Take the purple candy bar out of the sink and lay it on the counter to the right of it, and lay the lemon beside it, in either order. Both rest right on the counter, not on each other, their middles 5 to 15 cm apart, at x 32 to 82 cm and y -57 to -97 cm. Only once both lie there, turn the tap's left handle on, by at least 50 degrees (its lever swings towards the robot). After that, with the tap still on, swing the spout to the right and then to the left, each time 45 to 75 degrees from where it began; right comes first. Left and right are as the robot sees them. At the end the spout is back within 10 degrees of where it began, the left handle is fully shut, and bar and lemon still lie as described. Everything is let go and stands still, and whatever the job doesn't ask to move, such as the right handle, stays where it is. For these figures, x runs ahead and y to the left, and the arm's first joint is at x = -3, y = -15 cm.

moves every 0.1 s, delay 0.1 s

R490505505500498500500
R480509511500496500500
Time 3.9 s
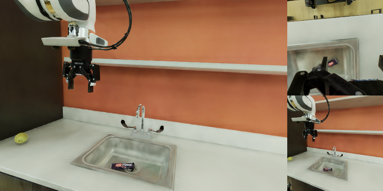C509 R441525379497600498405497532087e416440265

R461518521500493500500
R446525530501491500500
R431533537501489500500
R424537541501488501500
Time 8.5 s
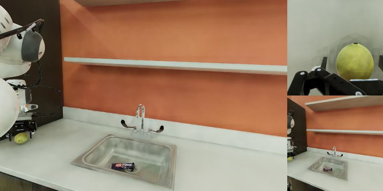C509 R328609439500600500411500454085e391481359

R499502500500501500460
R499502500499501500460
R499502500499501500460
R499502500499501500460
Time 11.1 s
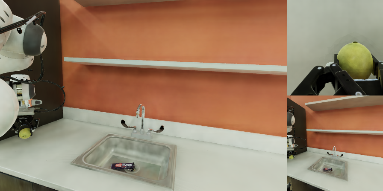C509 R339599440501600500407501464052e397473356

R600472462500510501490
R599480460501509502490
R598483460502508502490
R597483461503508502490
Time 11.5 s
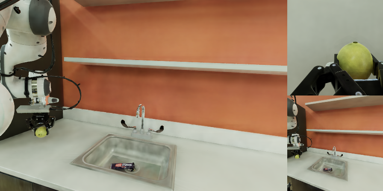C509 R369597433502600497403501476052e409461350

R596481463503508502490
R595480464503508502490
R594480466503508502490
R593481467504508502490
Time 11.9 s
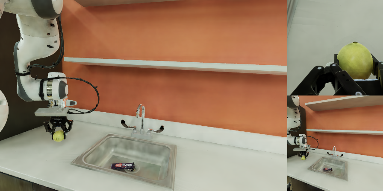C509 R398597425501600497401501485052e419453343

R592482468504508501490
R591482468504508501490
R590483469504508501490
R590483471504508501490
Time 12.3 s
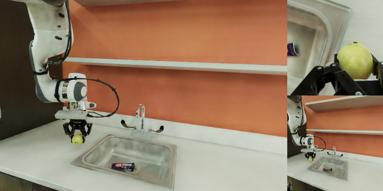C509 R426596417501600496400501495052e427449337

R590483472505508501490
R589484473505508501490
R589485473505508501490
R588485474504508500490
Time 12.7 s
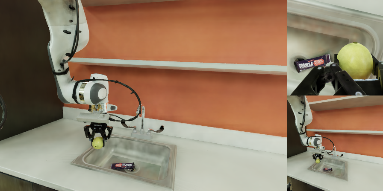C509 R455596410500600496400500506052e434448332

R588486475504508500490
R588485478504508500490
R589486481504508500490
R590488482504508501490
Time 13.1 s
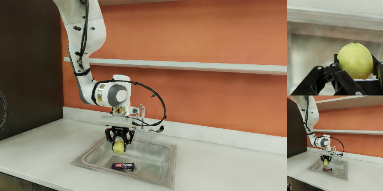C509 R483594401501600497401501516052e442448330

R591491482503508501490
R592493483503508501490
R593494483502508501490
R593495484502508501490
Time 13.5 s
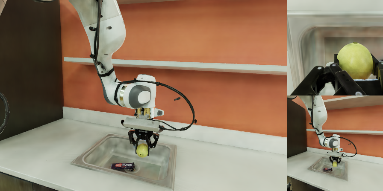C509 R510593394501600498403501526052e451451329

R594495485502508501490
R594495486503508501490
R595495487503508501490
R596495487503508500490
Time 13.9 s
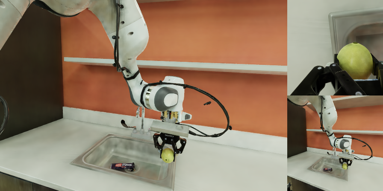C509 R537593387500600498407501536052e462458330

R598495487503508500490
R599495487503508500490
R600495488503508500490
R596505489503507500490
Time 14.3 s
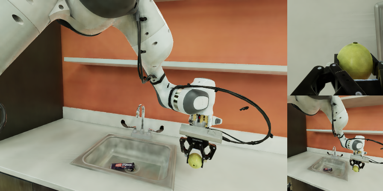C509 R564593380500600498411501545052e474470330

R592516491503507500490
R572530496503504500490
R555540501503501500490
R535538507503499499490
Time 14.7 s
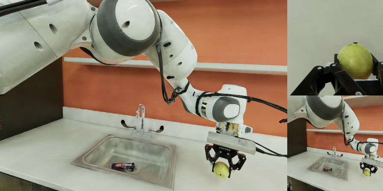C509 R585602374499600497415501552052e485486330

R522529511503498499490
R515511512504498499490
R512498510504498499490
R509498507504498499490
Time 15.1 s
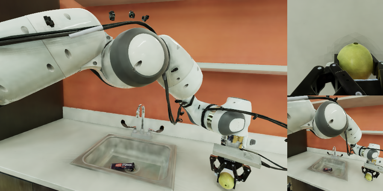C509 R589609375499600497414501552052e489497331

R507499506504498499490
R506498505504498499535
R506498505504499499535
R506498505504499499535
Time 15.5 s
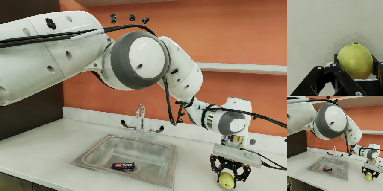C509 R589610375499600497414501552059e489498331

R507496505504499499528
R507493504503498499519
R506493502502499499511
R504495500
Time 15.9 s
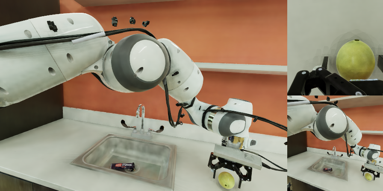C509 R591610377499600500414500551087e489499331

R501498500
hold
hold
hold
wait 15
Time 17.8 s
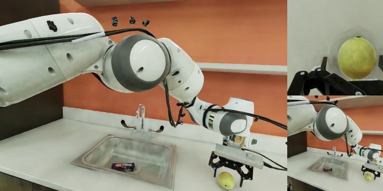C509 R591609377500600500414500551087e489498331

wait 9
R500488499500502500500
R499476499500503500500
R497455501500506500500
R492438502500509500500
R469436512500512501500
R448442521500514502500
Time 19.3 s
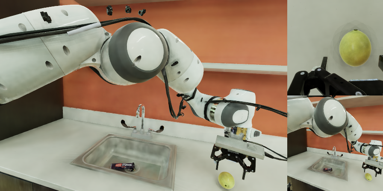C509 R592596378502600500418501557087e486491332

R425465529500515502495
R412485533500514502495
R408500534500514501493
R408506533500514501500
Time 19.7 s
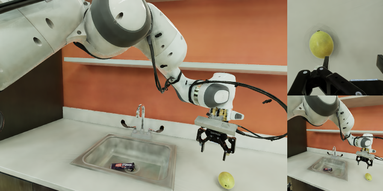C509 R571588390500600500427501568082e476476335

R410507532501514500500
R413504532501513500500
R415503532501513499500
R417501533502513499500
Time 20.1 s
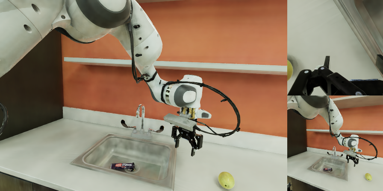C509 R545592401499600499436501577080e464467339

R418501535502514499495
R419502535502514499495
R420502536502513499495
R421502537502513499500
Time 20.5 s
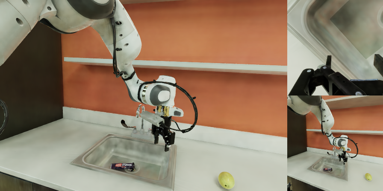C509 R520594412500600499447501585075e453462342

R422504538502513499500
R423507539502513499500
R427517539502514499500
R430527538501515500500
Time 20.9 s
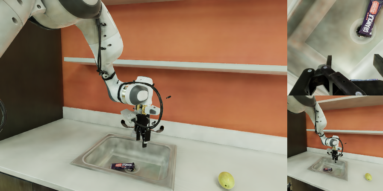C509 R495597423500600499459501591074e443461346

R443546534501516500494
R454563531501516499494
R473573524502514499494
R486576520502512499500
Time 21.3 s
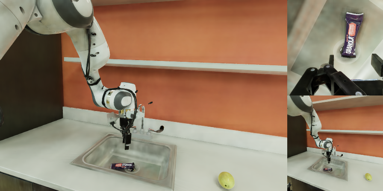C509 R477610429500600499474501596067e437466353

R496563518502508500500
R502550518502504500500
R502530519
R501516519
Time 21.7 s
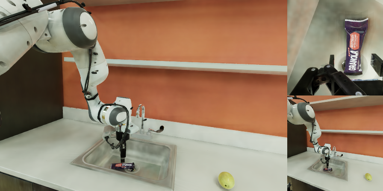C509 R476626430502600498479502598066e437475360

R500507517
R499503516
R499503514
R499504511
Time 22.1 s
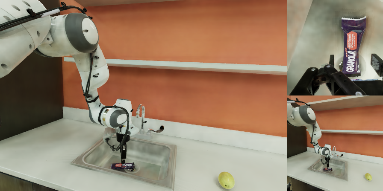C509 R476627432501600500480501598066e437478362

R499505506
R500504503
R500503501
hold
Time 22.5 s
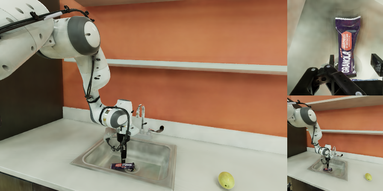C509 R476628434500600500480500598066e438479362

hold
R499498499
R499498499
R499498499
R499498499
R500498499
R500498499
R500498499
R500498499
R500498499
R500498499
R500498499
R500498499
R499498498
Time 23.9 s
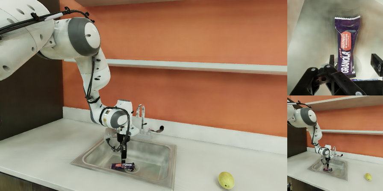C509 R476628434500600501480500598066e438480362

R499499498
R499500498
R499500497
R499500497
R499500498
hold
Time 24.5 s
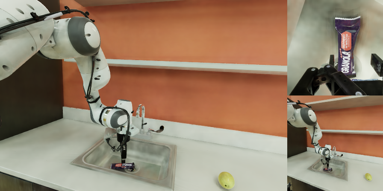C509 R476628434500600500480500598066e438479362

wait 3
R500509498500501500500
R499519495
R500527496
R500534498
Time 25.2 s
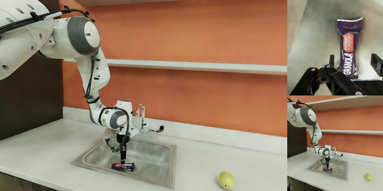C509 R476630432500600500481500598066e438480362

R501533501
R501530504
R502522507
R503515509
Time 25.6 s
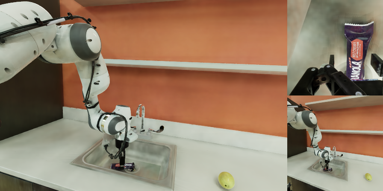C509 R475636430501600499481501598066e438483364

R503511510
R503509510
R503509508
R502507504
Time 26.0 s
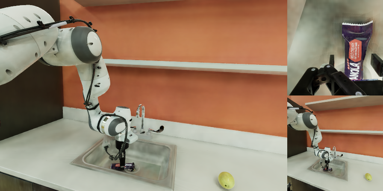C509 R475638432501600500481500598066e439486365

R501505502499500501460
R500502500499500500460
R499499500499500500460
R498498499499500500460
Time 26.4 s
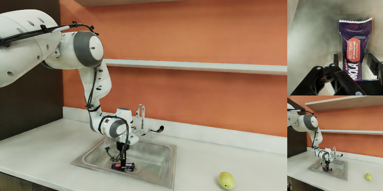C509 R476639433500600501481499598045e440488365

R498495497499500500460
R497494495499500500464
R496492493499500500473
R496492493499500500474
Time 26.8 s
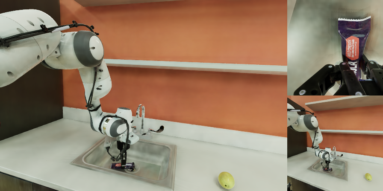C509 R477639434500600501481499598026e440487365

R496492493499500500474
R496492493499500500474
R496492493
R496492493
R497493494
R498494496
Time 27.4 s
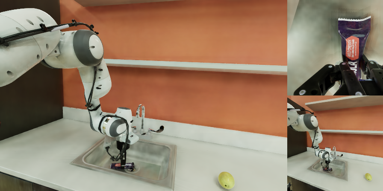C509 R476638433500600501481499598026e440486365

R500496497
R501499498
R502501499
R502502500
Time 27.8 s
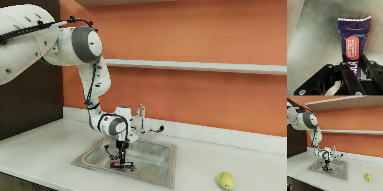C509 R475637432500600500481500598026e439485364

R502502501
R501502501
R501502501
R501502501
R501502501
R501502501
R500502501
R500502501
R500502501
R500502501
R501502501
R501502502
R501501502
R501501502
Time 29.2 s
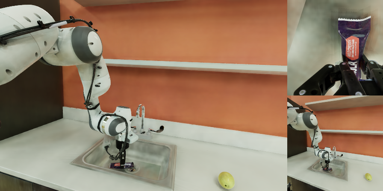C509 R476637432500600500481500598026e439485364

hold
hold
hold
hold
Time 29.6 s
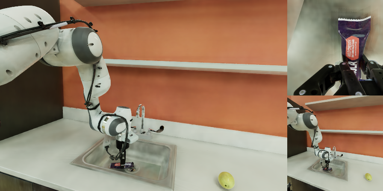C509 R476637432501600500481500598026e439484364

hold
R500488499
R500476499
R500453498500498500490
R500432496499497500490
R504413490499493501490
R508402482499489501490
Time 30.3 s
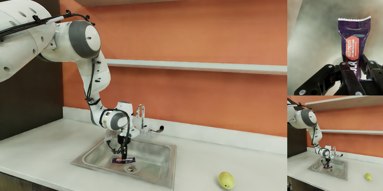C509 R478625435501600500480500598026e438478361

R523407469499483501490
R537415458500479501490
R553439447500475501490
R565459441500473501490
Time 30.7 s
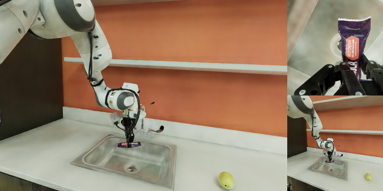C509 R489600429501600500464500593026e440464350

R571479439500473501490
R572490442500473500490
R571496446500473500490
R569497450500473500490
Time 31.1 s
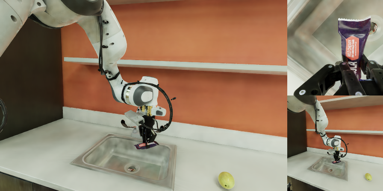C509 R513596411501600500443501582026e449459342

R570496454500473501490
R573497457501473501490
R577498459501473500490
R579501460501473500490
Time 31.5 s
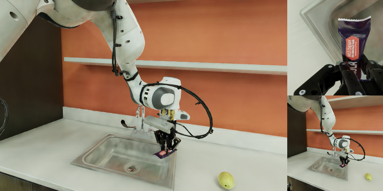C509 R536594396500600500426500567026e459461336

R577509462500474500490
R575517465500474500490
R558530476500480500490
R543540486501487500490
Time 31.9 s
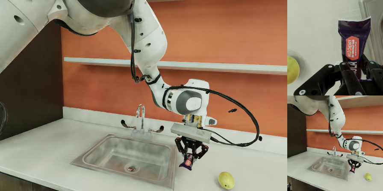C509 R557596382500600500413500549026e470467333

R525541497501492500490
R514537505501494499490
R509523509501495498490
R507511509502496498490
